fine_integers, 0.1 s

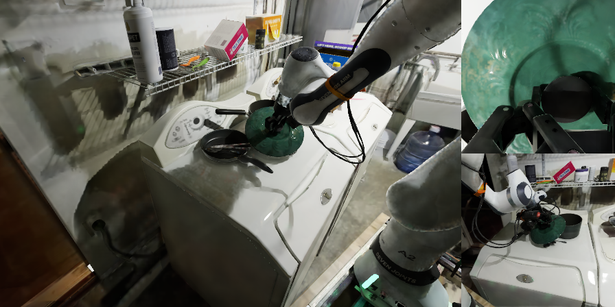R 526 -89 110, 36 -25 -90, 4 97 -25, 53. Camera 18 532 547, 64 -49 -59, -60 -80 2
52627,-8929,11006,-97,27453,-3579,5343

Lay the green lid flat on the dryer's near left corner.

51832,-7062,17353,-174,27842,-3031,1319
